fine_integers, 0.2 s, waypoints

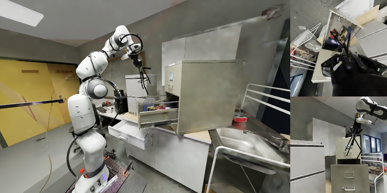R 500 -77 711, 49 -14 -86, 40 91 8, 18. Camera -172 -558 637, 81 54 -23, 54 -84 -4
49959,-7661,71110,5696,25472,-433,1770

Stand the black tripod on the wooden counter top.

50440,-1366,72560,2339,24935,-481,4
